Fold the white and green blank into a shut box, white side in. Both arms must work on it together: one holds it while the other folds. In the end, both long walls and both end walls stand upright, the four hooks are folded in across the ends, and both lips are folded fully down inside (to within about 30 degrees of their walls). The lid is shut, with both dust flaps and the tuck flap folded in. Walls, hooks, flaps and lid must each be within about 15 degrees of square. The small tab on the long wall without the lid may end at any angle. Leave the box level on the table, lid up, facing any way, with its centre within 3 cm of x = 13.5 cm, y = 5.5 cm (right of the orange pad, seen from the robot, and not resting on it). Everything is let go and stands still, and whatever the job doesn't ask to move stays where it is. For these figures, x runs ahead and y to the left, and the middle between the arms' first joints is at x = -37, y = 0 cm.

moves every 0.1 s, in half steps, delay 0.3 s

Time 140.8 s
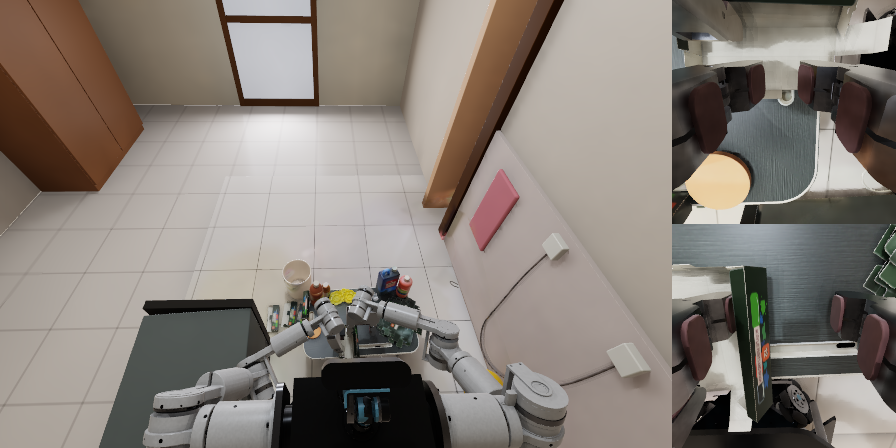C549 R544880391504600499600496499101e605756343 L518876376520598500501500400044e435776323

hold
hold
hold
hold
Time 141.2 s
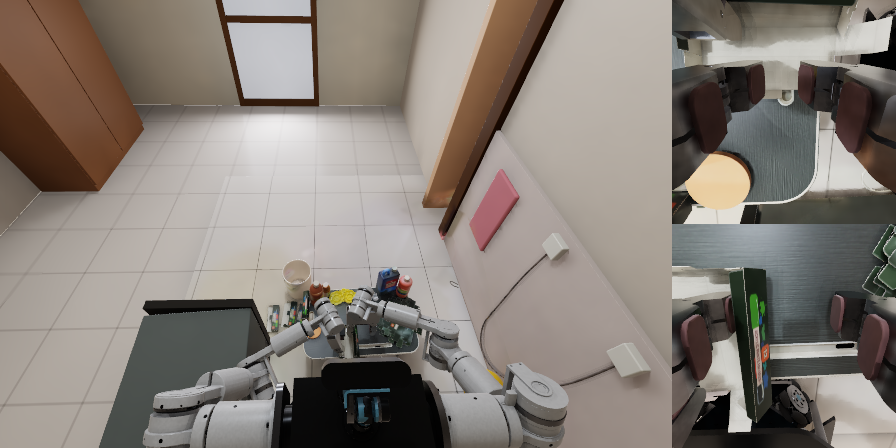C549 R544880391504600499600496499101e605755344 L518876376520598500501500400043e435776323

hold
hold
hold
hold
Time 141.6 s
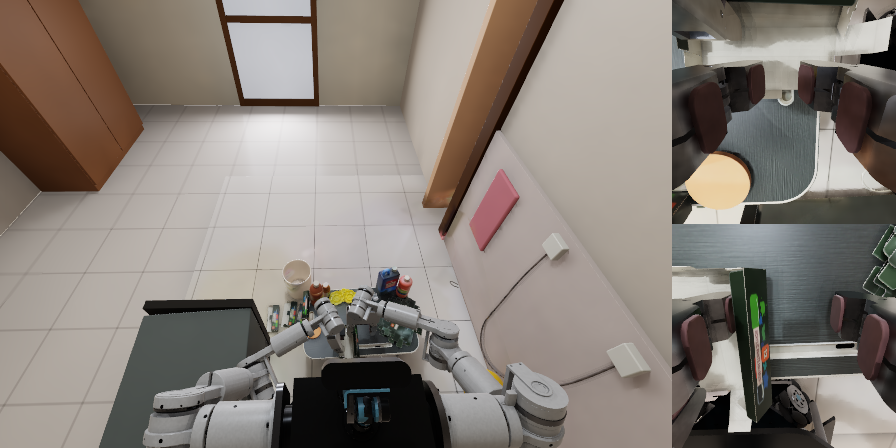C549 R544880391504600500600496499101e605755344 L518876376520598500501500400043e435776323

hold
hold
hold
hold
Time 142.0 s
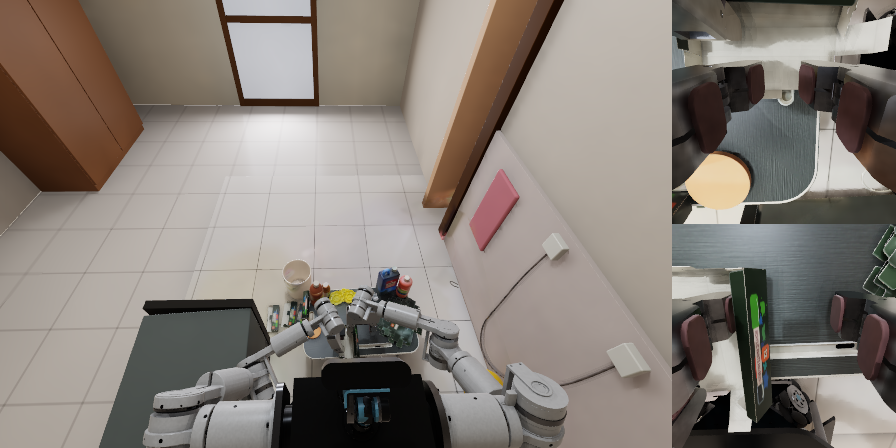C549 R544880391504600500600496499101e605755344 L518876376520598500501500400044e435776323

hold
hold
hold
hold
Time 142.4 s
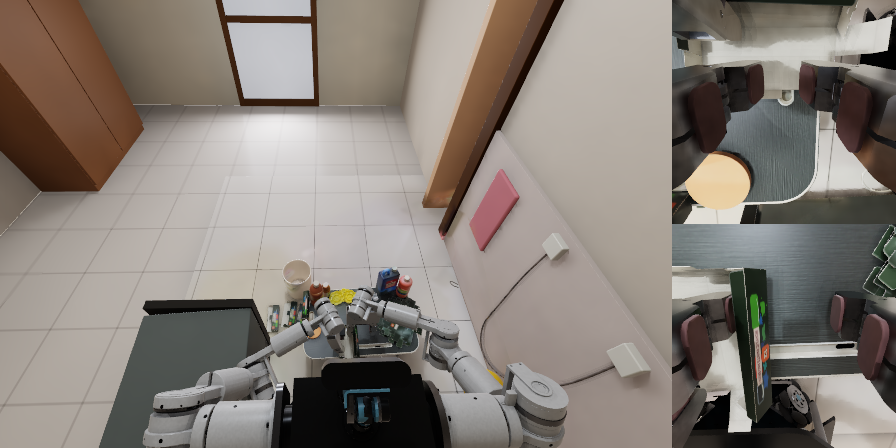C549 R544880392504600500600496499101e605755344 L518876376520598500501500400043e435776323

hold
hold
hold
hold
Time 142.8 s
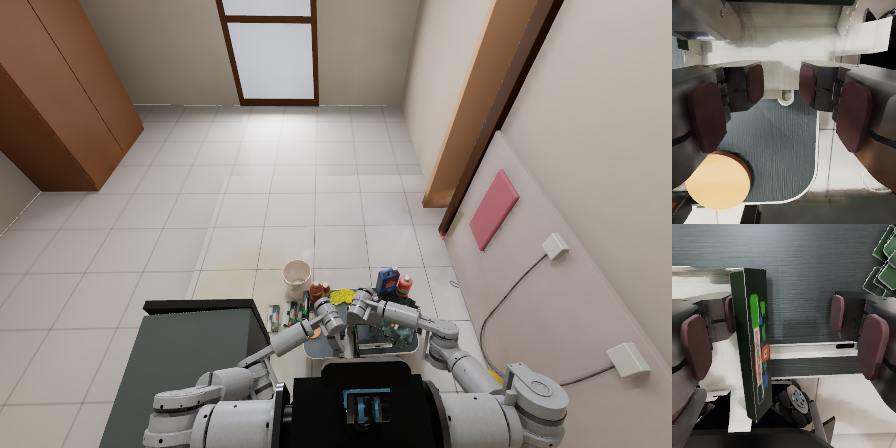C549 R544880392504600500600496499101e605755344 L518876376520598500501500400043e435776323

hold
hold
hold
hold
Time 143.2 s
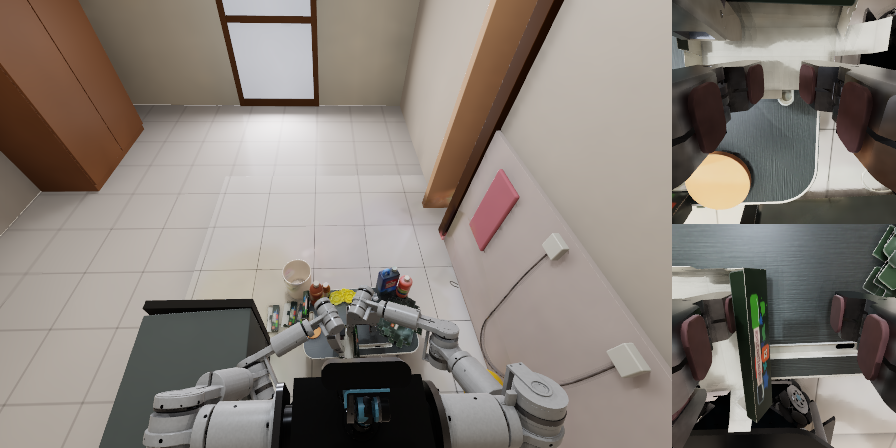C549 R544880392504600500600496499101e605755344 L518876376520598500501500400043e435776323

hold
hold
hold
hold
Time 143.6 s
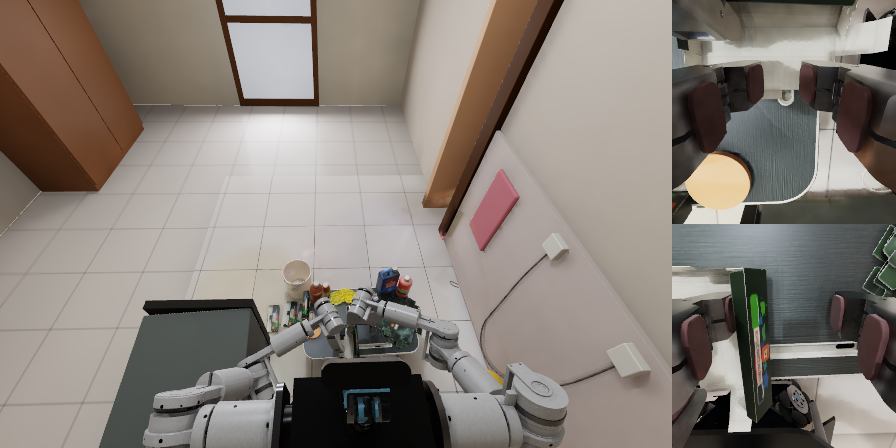C549 R544880392504600500600496499101e605755344 L518876376520598500501500400044e435776323

hold
hold
hold
hold
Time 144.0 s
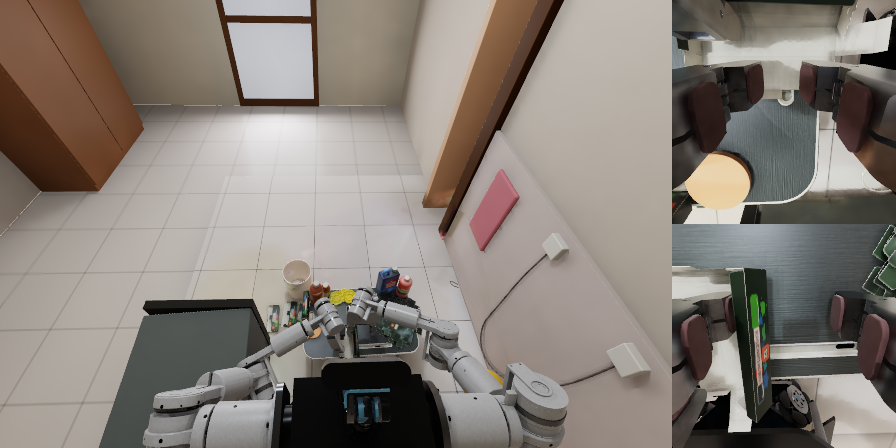C549 R544880392504600500600496499101e605755344 L518876376520598500501500400044e435776323

hold
hold
hold
hold
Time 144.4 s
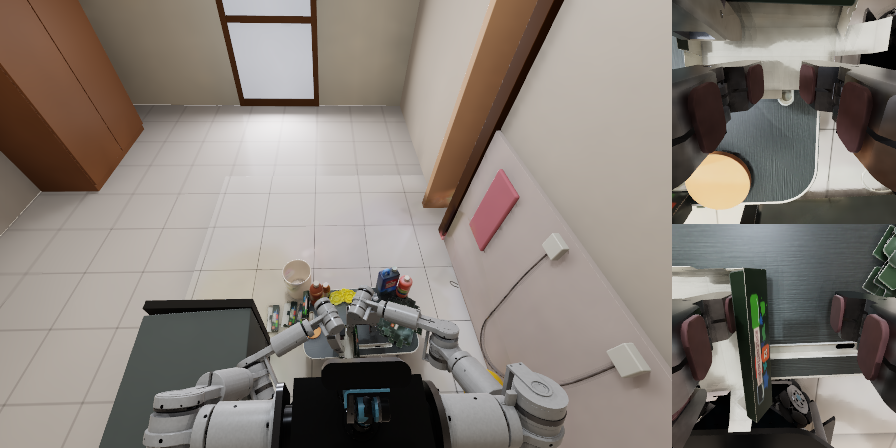C549 R544880392504600500600496499101e605755344 L518876376520598500501500400045e435776323

hold
hold
hold
hold
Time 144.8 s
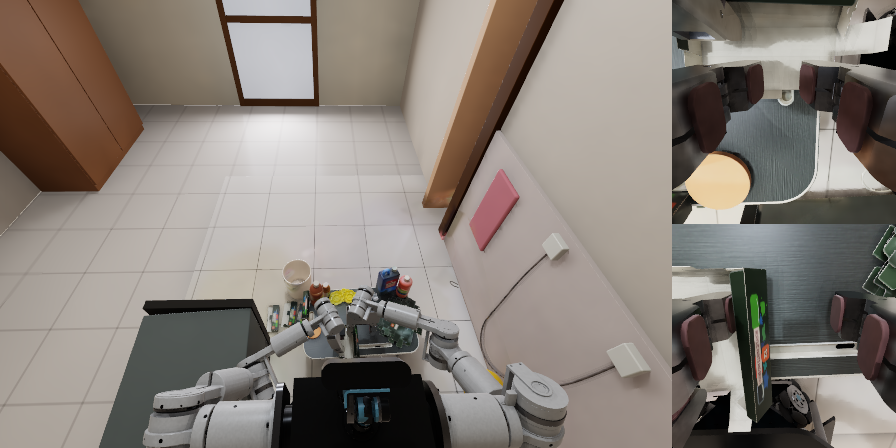C549 R544880392504600500600496499101e605755344 L518876376520598500501500400045e435776323

hold
hold
hold
hold
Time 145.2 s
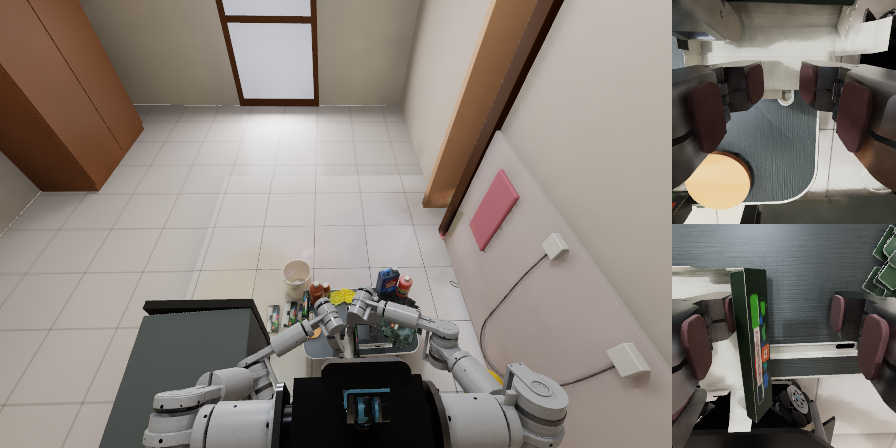C549 R544880392504600500600496499101e605755344 L518876376520598500501500400045e435776323

hold
hold
hold
hold
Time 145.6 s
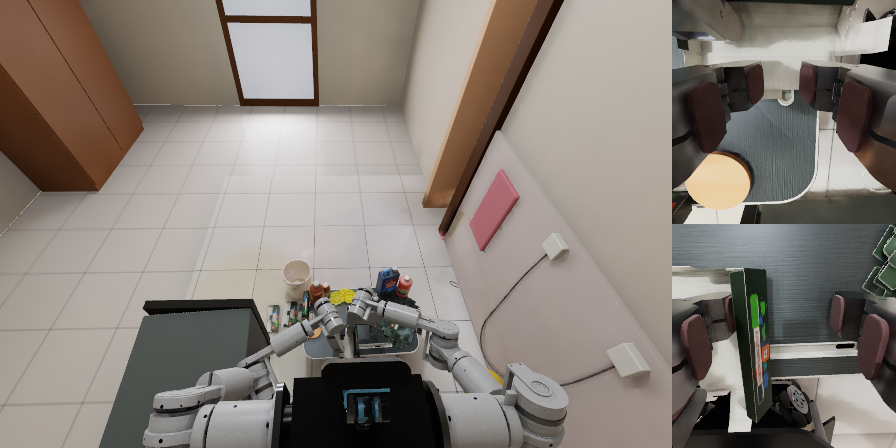C549 R544880392504600500600496499101e605755344 L518876376520598500501500400045e435776323

hold
hold
hold
hold
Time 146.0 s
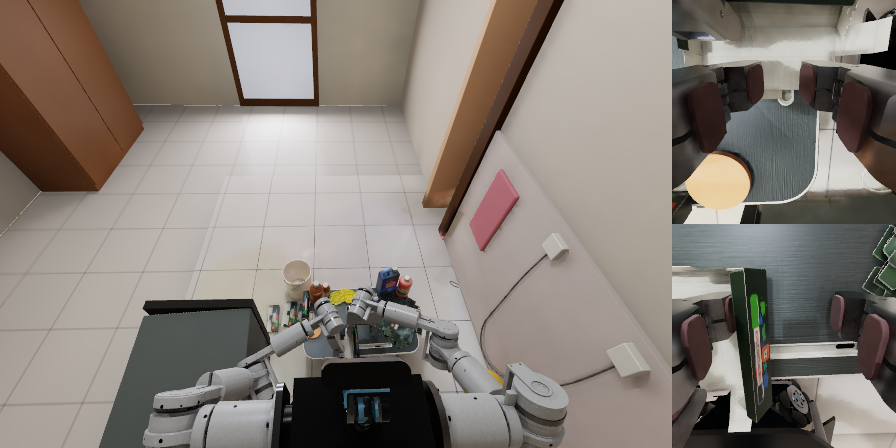C549 R544880392504600500600496499101e605755344 L518876376520598500501500400046e435776323

hold
hold
hold
hold
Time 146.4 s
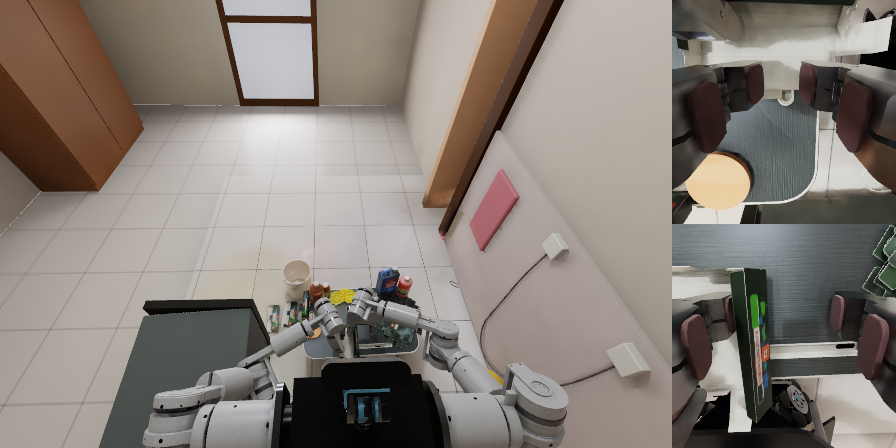C549 R544880392504600500600496499101e605755344 L518876376520598500501500400046e435776323

hold
hold
hold
hold
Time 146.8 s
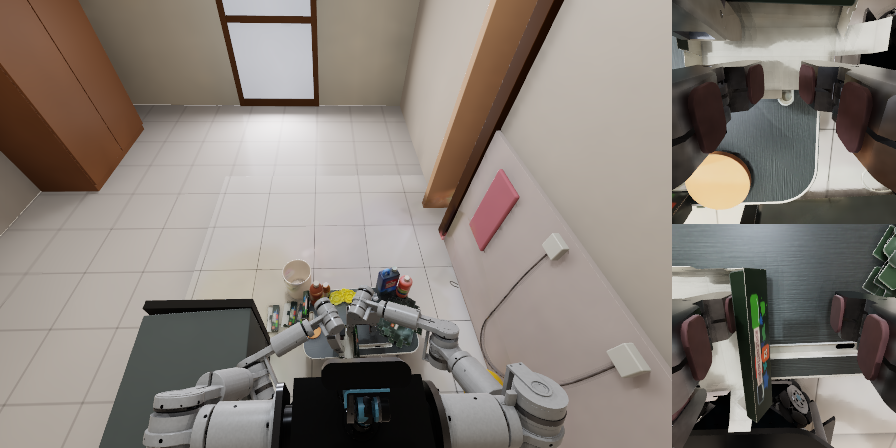C549 R544880392504600500600496499101e605755344 L518876376520598500501500400046e435776323

hold
hold
hold
R497502501 L505504498502498501500
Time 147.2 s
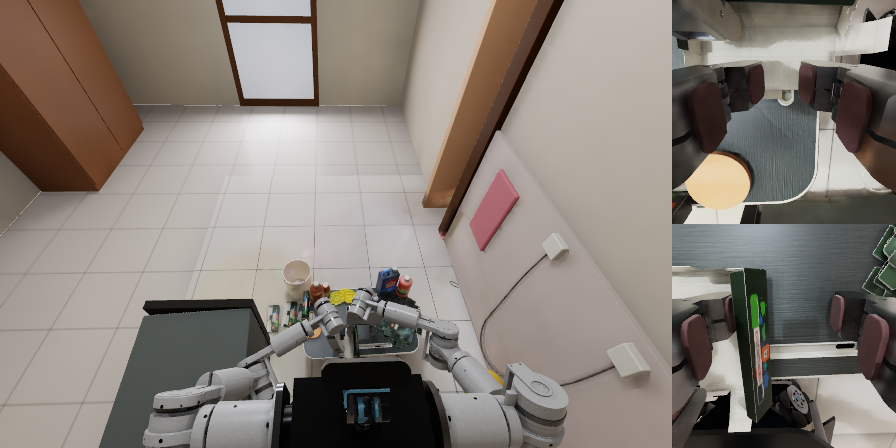C549 R544880392504600500600496499101e604755344 L518876376520598500501500400046e435776323

R496502500 L508508497
R496502500 L509510493
R496502498 L509508495
R498502499 L508508497
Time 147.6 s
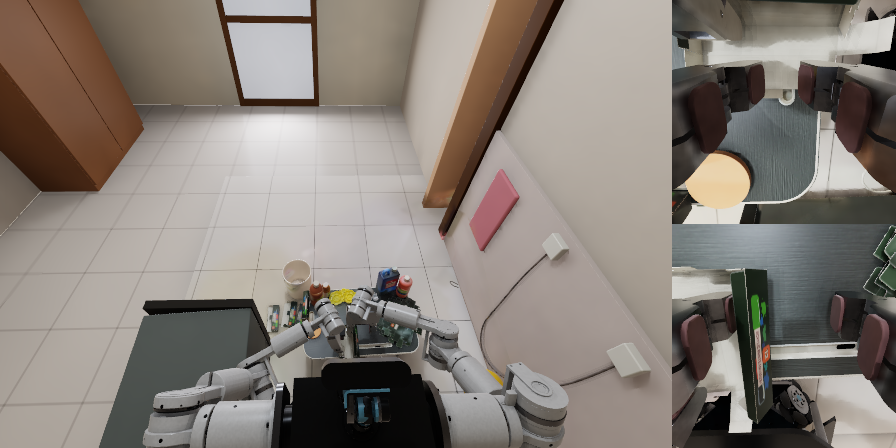C549 R544880392504600499600496499101e604755343 L518876376519598501502500400044e435777322

R497502501 L505506498
L503506497500498500496
L503506497498498499495
R500502500 L503506497
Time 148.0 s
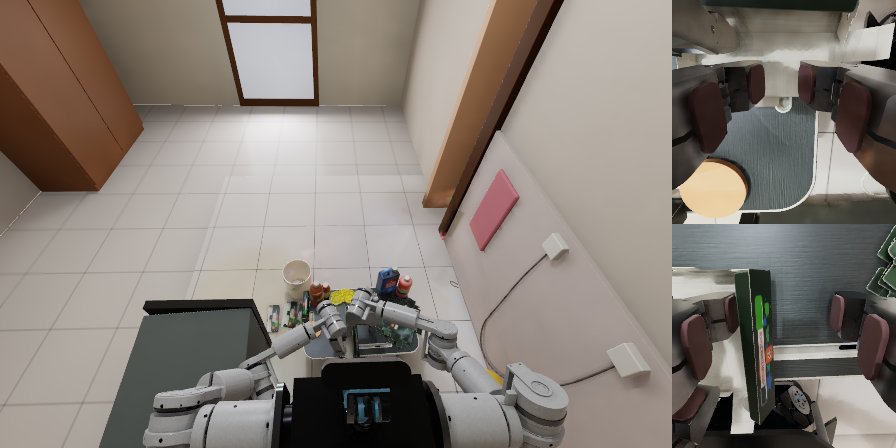C549 R543881392504600500600496499101e603755343 L520878375519598501502500400046e437777322

L503506499
L502506496
R500502500 L502504496
L503504499
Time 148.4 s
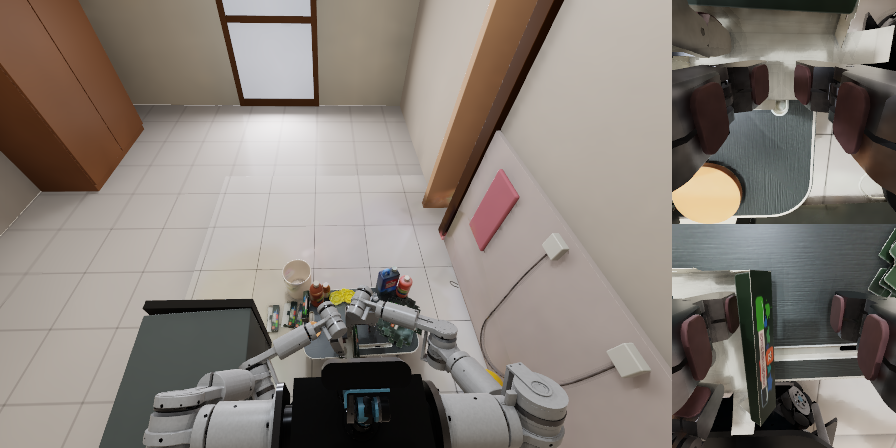C549 R543881392504600500600496499101e603755343 L521879374519598500503500400038e437777321

L503504499
R500502500 L501504498
L501504498
L503504499
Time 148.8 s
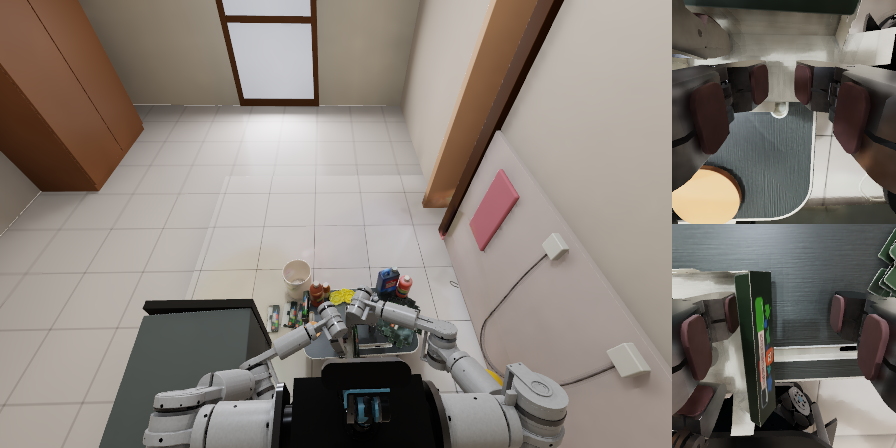C549 R543881392504600500600496499101e603755343 L521880374520598500503500400037e437777321

L503504499
R500504500
R500506500
R501506498
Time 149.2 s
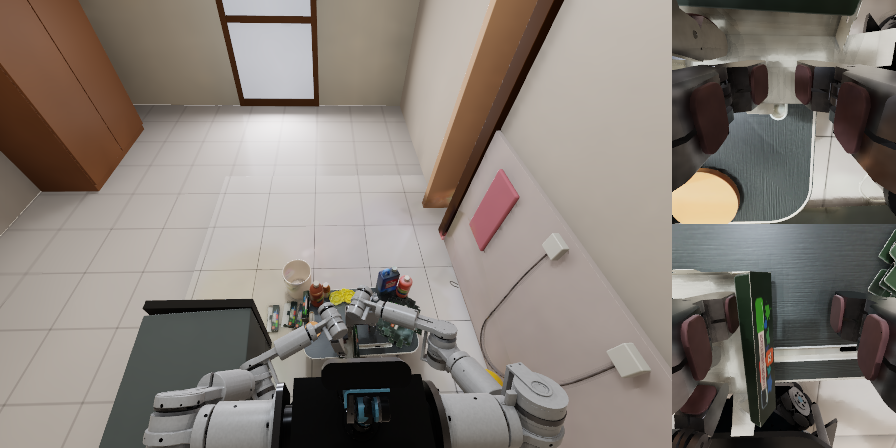C549 R543881392504600500600496499101e603755343 L522881373520598500503500400036e438777321

R500504500
hold
hold
hold
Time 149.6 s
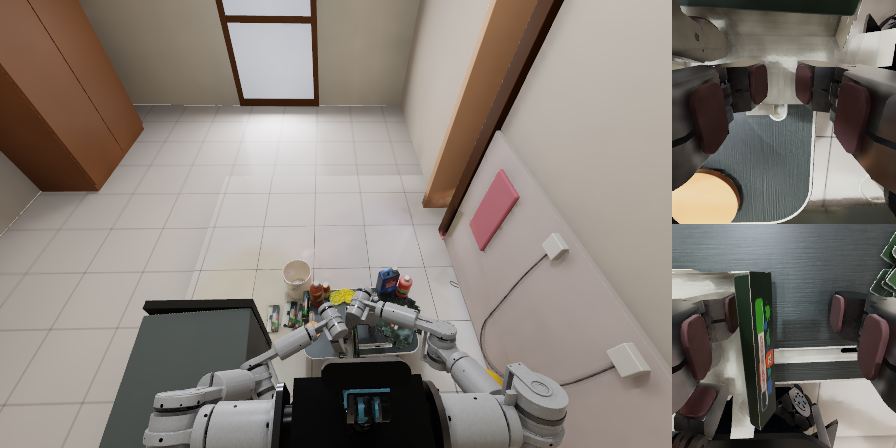C549 R543882392504600500600496499101e602755343 L522881373520598500503500400037e438777321

hold
hold
hold
hold
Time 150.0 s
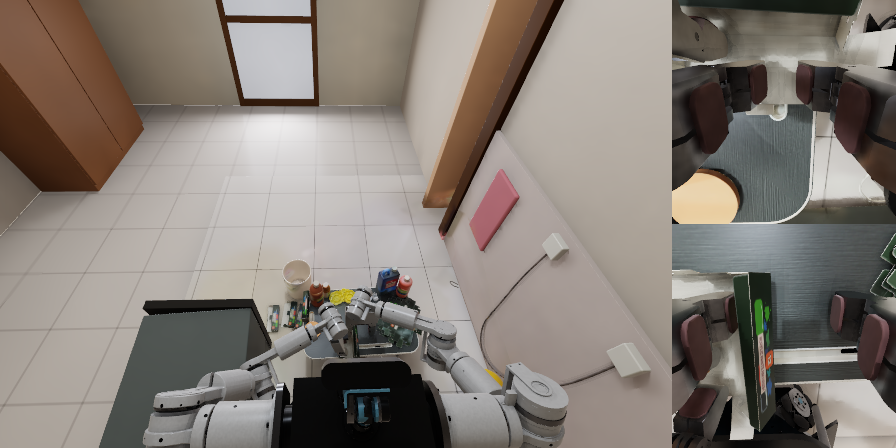C549 R543882392504600500600496499101e602755343 L522881373520598500503500400036e438777321

hold
hold
hold
hold
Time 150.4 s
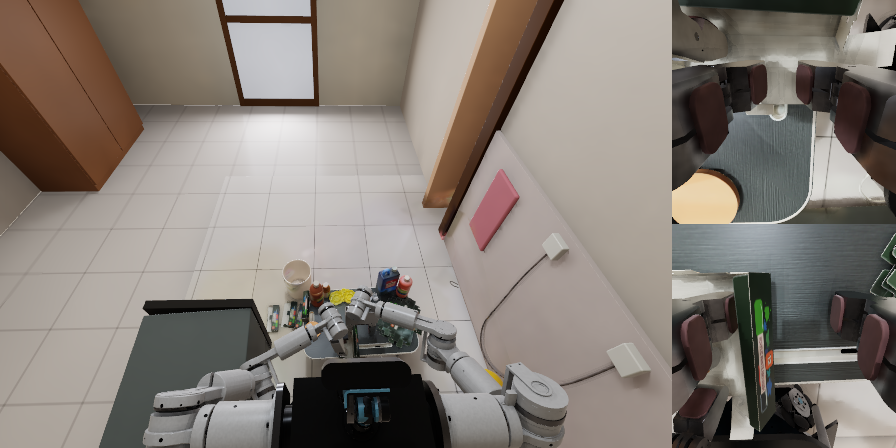C549 R543882392504600500600496499101e602755343 L522881373520598500503500400037e438777321

hold
hold
hold
hold
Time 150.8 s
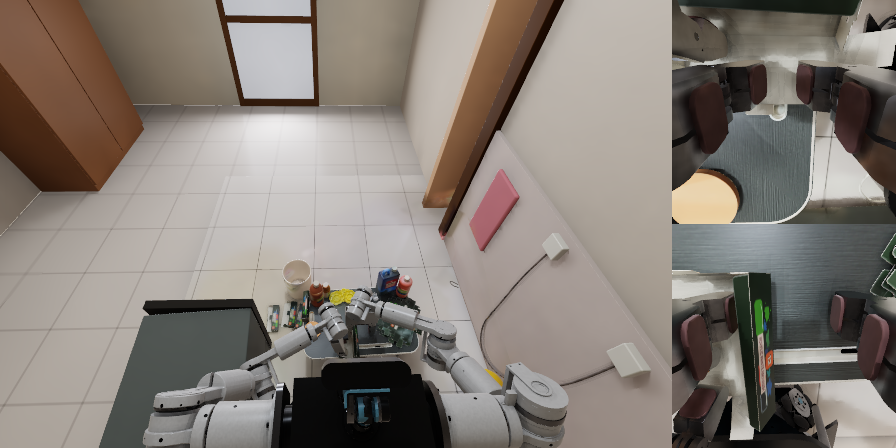C549 R543882392504600500600496499101e602755343 L522881373520598500503500400038e438777321

hold
hold
hold
hold
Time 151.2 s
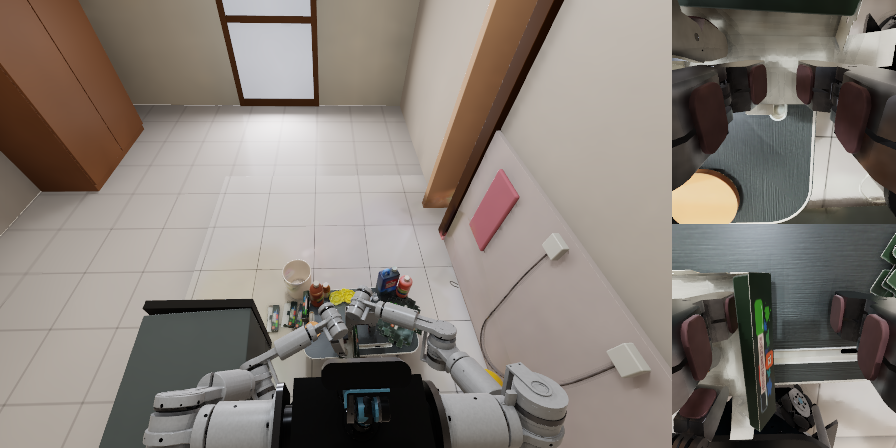C549 R543882392504600500600496499101e602755343 L522881373520598500503500400038e438777321

hold
hold
hold
hold
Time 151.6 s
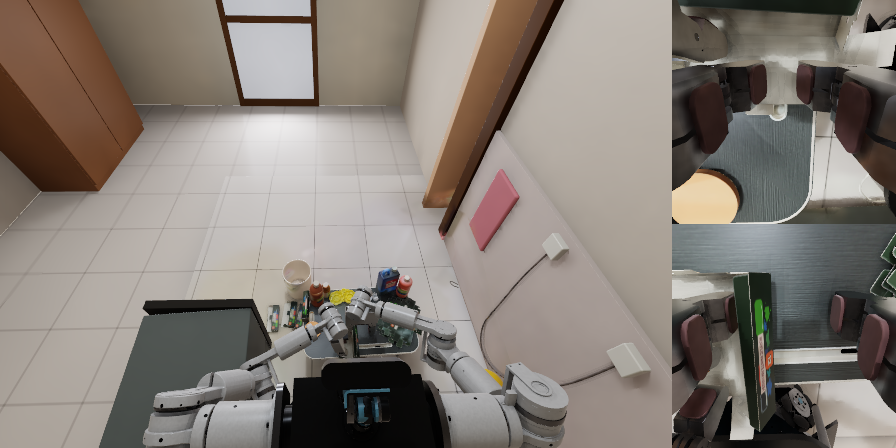C549 R543882392504600500600496499101e602755343 L522881373520598500503500400039e438777321

hold
hold
hold
hold
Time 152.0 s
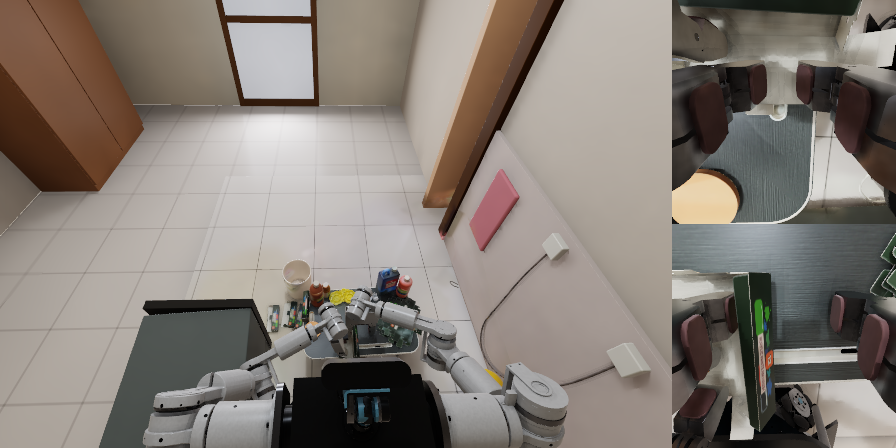C549 R543882392504600500600496499101e602755343 L522881373520598500503500400039e438777321

hold
hold
hold
hold
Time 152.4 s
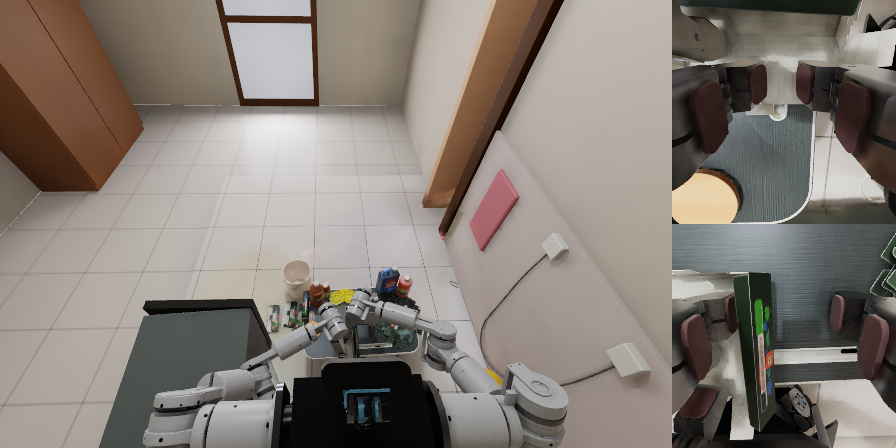C549 R543882392504600500600496499101e602755343 L522881373520598500503500400040e438777321

hold
hold
hold
hold
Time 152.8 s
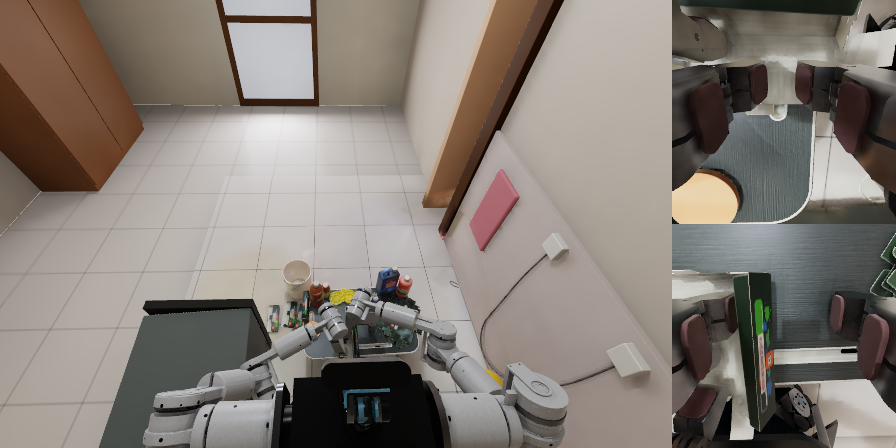C549 R543882392504600500600496499101e602755343 L522881373520598500503500400040e438777321

hold
hold
hold
hold
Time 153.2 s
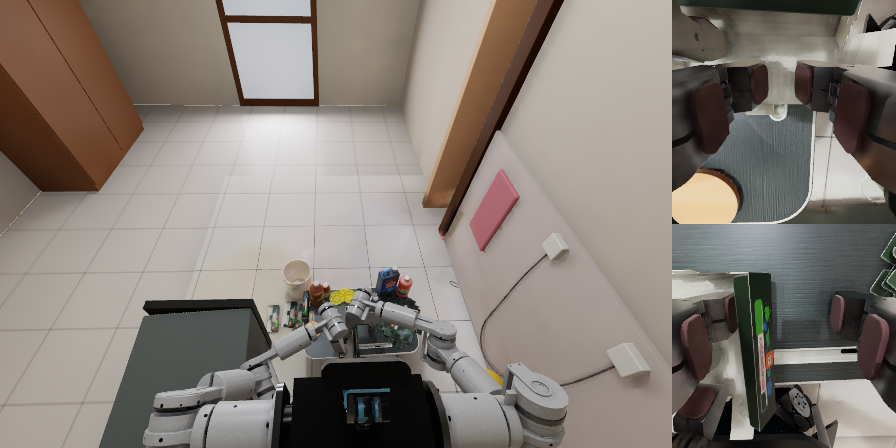C549 R543882392504600500600496499101e602755343 L522881373520598500503500400039e438777321

hold
hold
hold
hold
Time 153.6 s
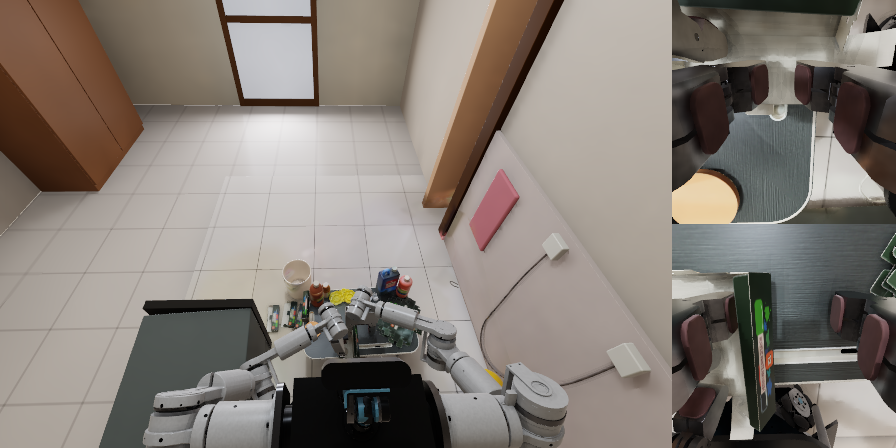C549 R543882392504600500600496499101e602755343 L522881373520598500503500400038e438777321

hold
hold
hold
hold
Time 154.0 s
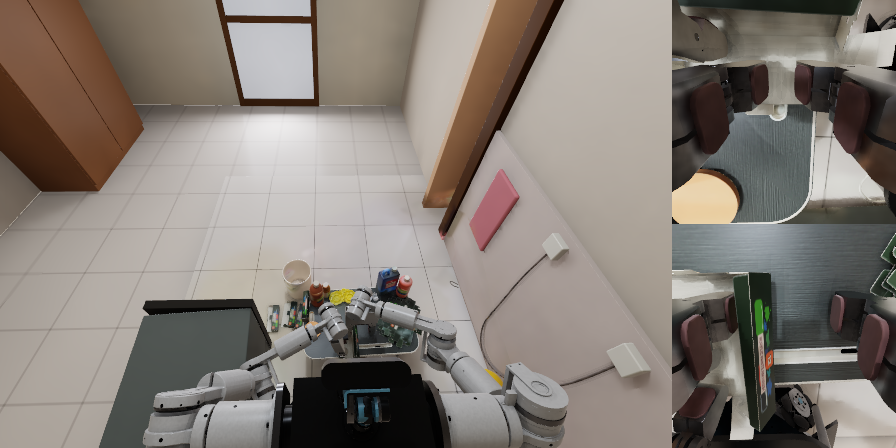C549 R543882392504600500600496499101e602755343 L522881373520598500503500400037e438777321

hold
R500502500
R500504500
hold
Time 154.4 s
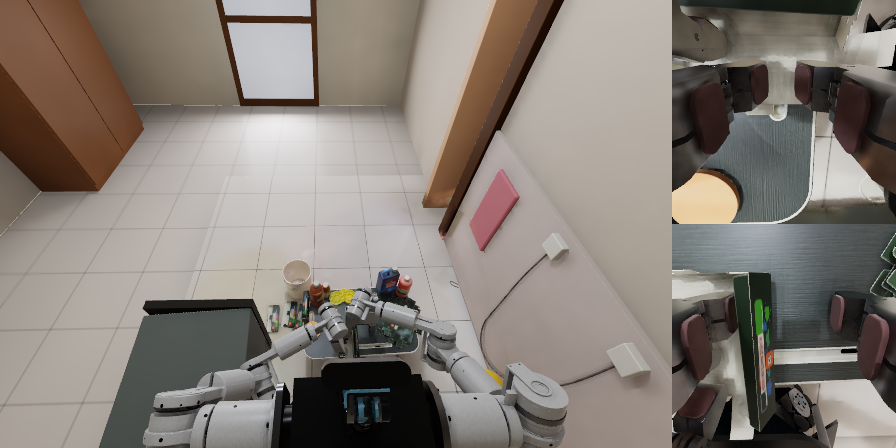C549 R543882392504600500600496499101e602755343 L522881373520598500503500400037e438777321

R500504500
R501506498
hold
hold
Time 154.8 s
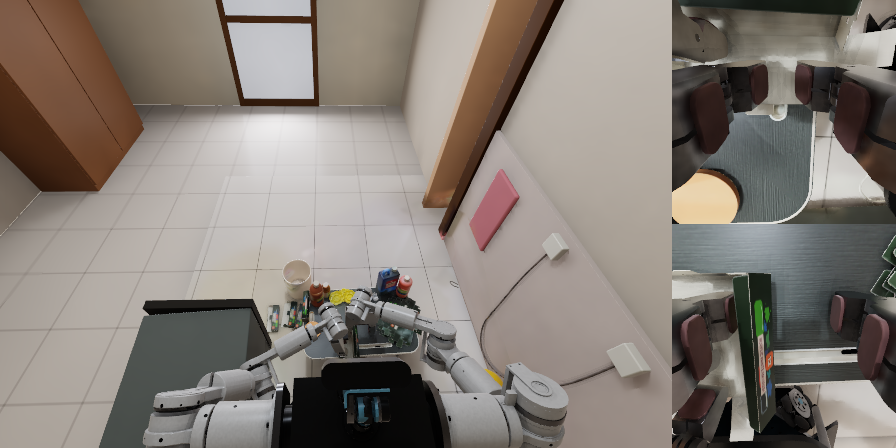C549 R543883392504600500600496499101e602755343 L522881373520598500503500400036e438777321

hold
R500498500
R500496500
hold
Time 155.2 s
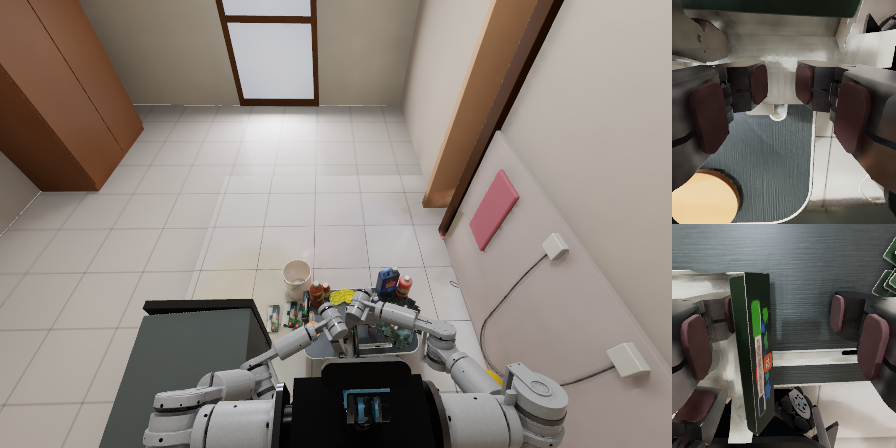C549 R543883392504600500600496499101e602756343 L522881373520598500503500400036e438777321

R502502501
R500504500
hold
hold
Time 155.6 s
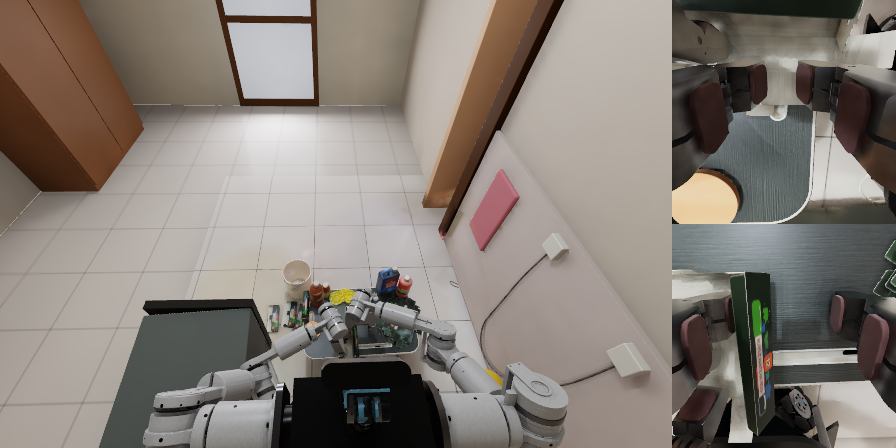C549 R542883392504600500600496500101e602756343 L522881373520598500503500400038e438777321

hold
hold
hold
hold
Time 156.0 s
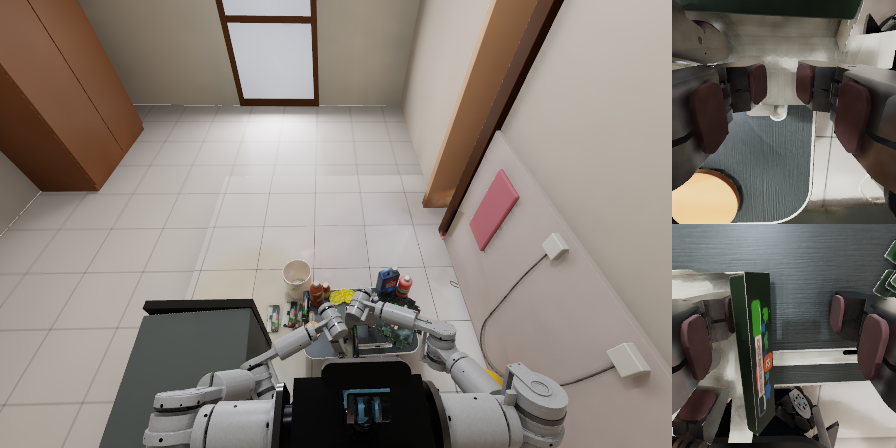C549 R542883392504600500600496500101e602756343 L522881373520598500503500400036e438777321

hold
hold
hold
hold
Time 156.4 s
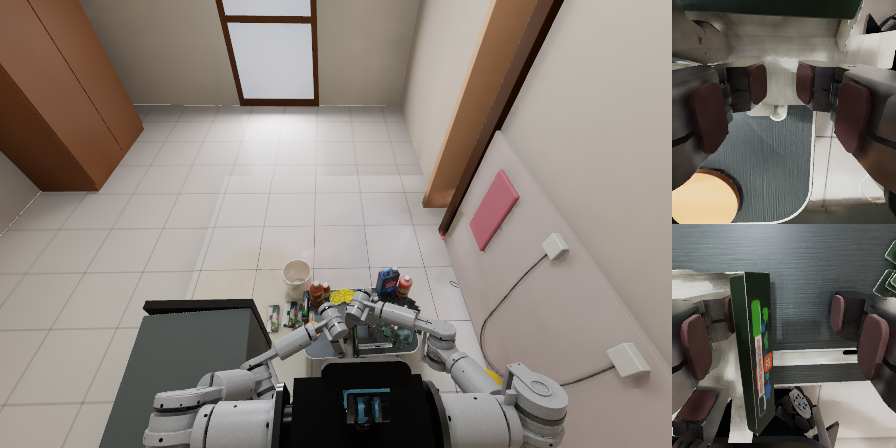C549 R542883392504600500600496500101e602756343 L522881373520598500503500400037e438777321

hold
hold
hold
hold
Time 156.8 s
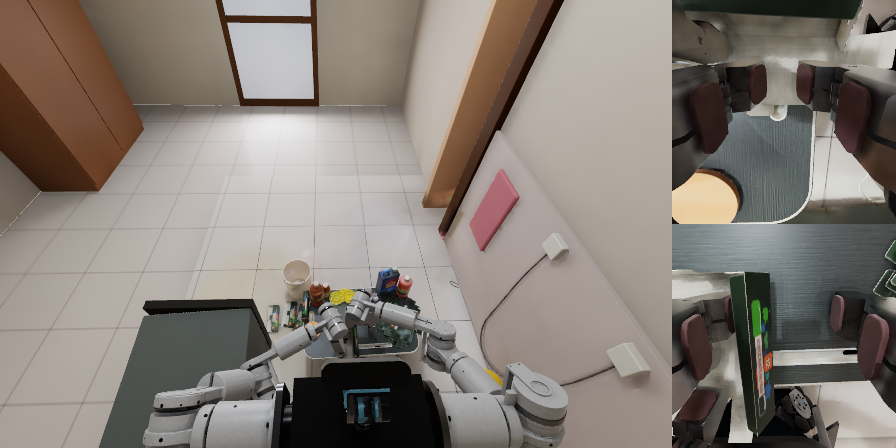C549 R542883392504600500600496500101e602756343 L522881373520598500503500400038e438777321

hold
hold
R502502501
hold
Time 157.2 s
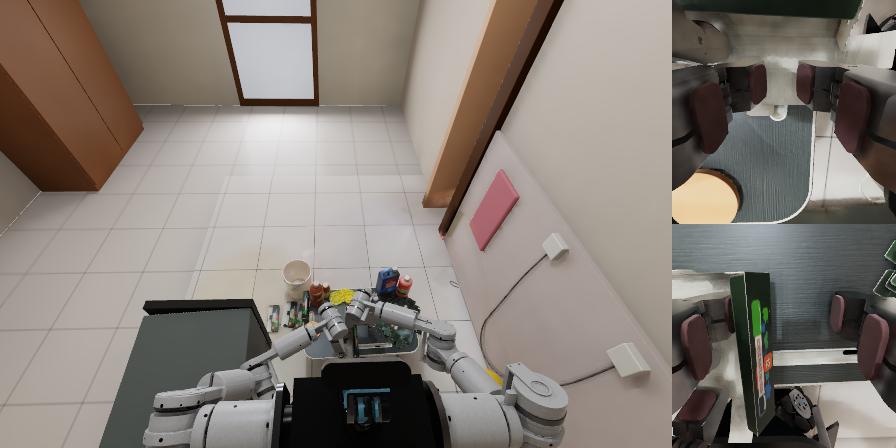C549 R542883392504600500600496500101e602756343 L522881373520598500503500400039e438777321

hold
hold
hold
hold
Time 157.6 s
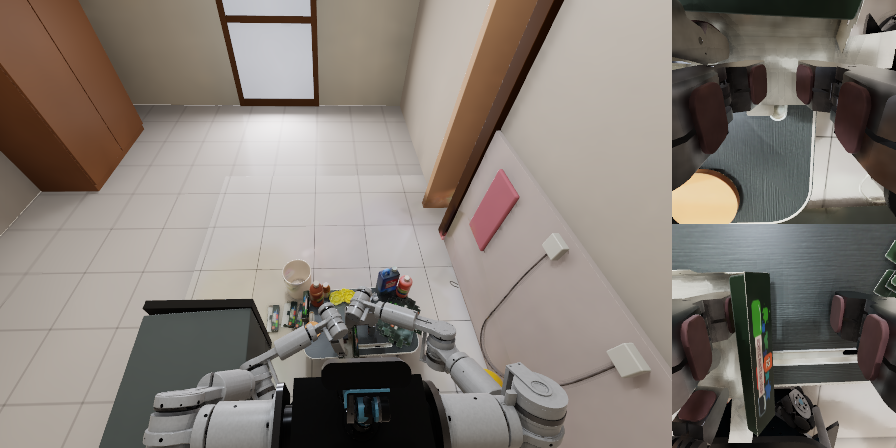C549 R542883392504600500600496500101e602756343 L522881373520598500503500400039e438777321

hold
hold
hold
hold
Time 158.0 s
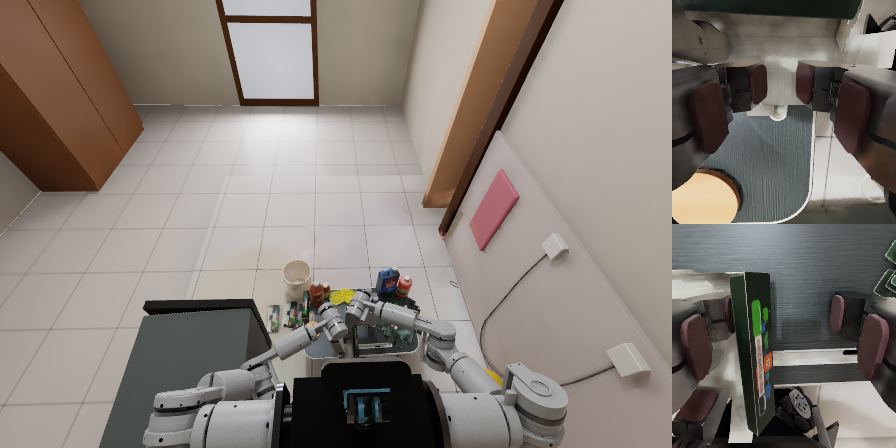C549 R542883392504600500600496500101e602756343 L522881373520598500503500400040e438777321

hold
hold
hold
hold
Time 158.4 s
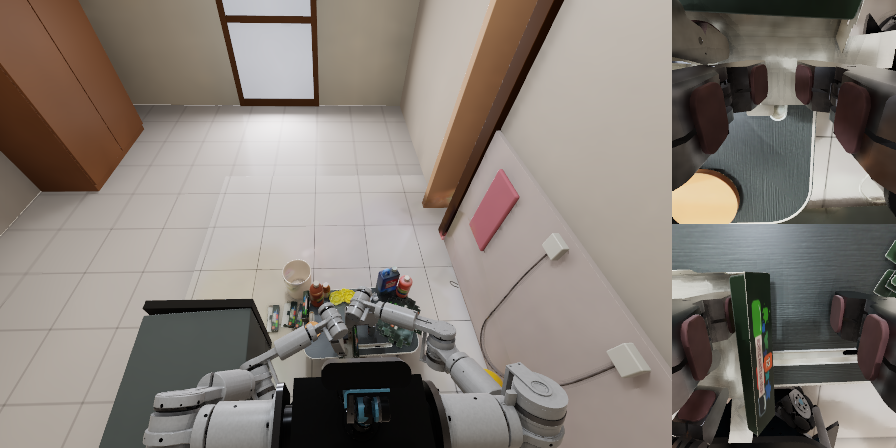C549 R542883392504600500600496500101e602756343 L522881373520598500503500400040e438777321

hold
hold
hold
hold
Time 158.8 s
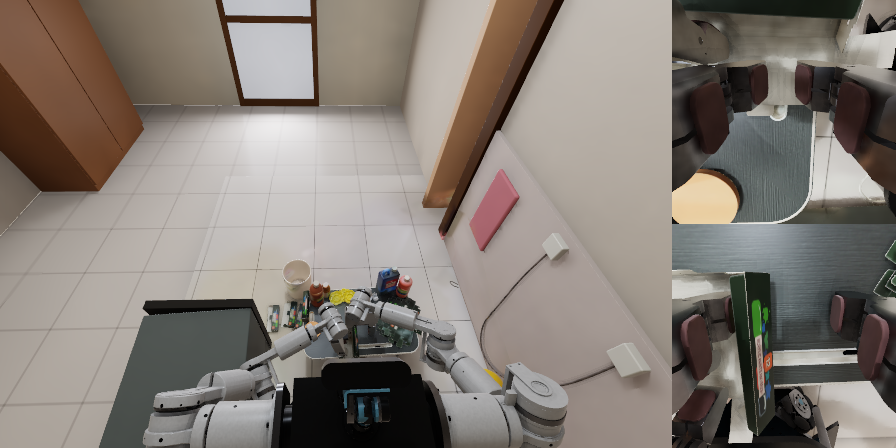C549 R542883392504600500600496500101e602756343 L522881373520598500503500400039e438777321

hold
hold
hold
hold
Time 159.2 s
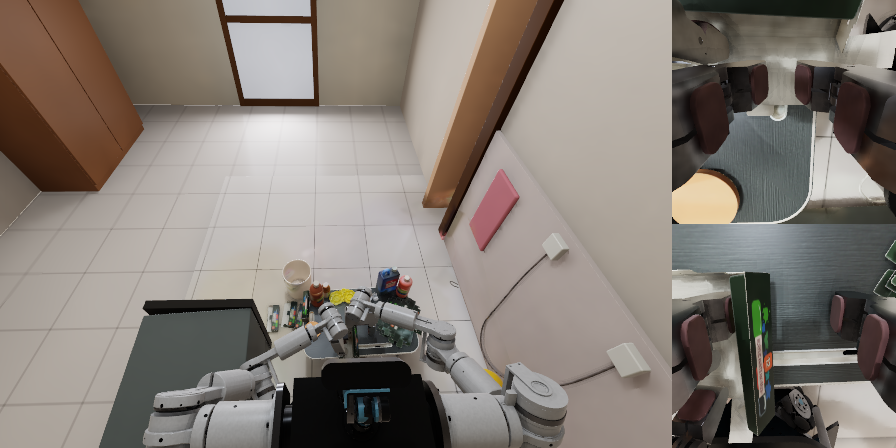C549 R542883392504600500600496500101e602756343 L522881373520598500503500400039e438777321

hold
hold
hold
hold
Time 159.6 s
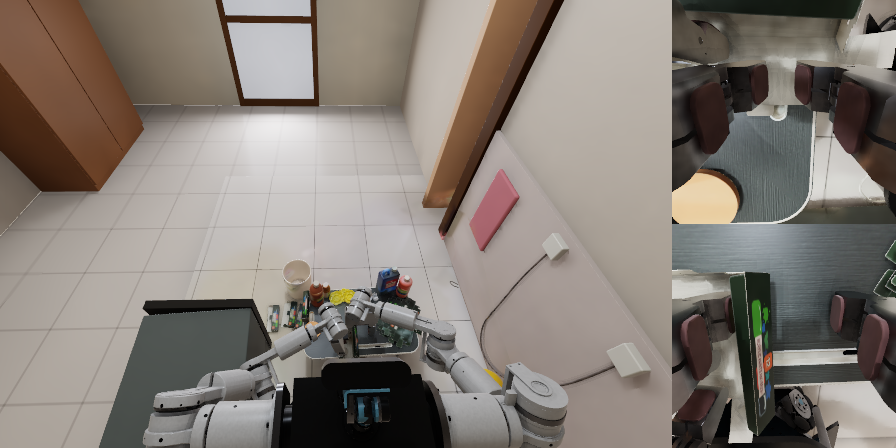C549 R542883392504600500600496500101e602756343 L522881373520598500503500400038e438777321

hold
hold
hold
hold
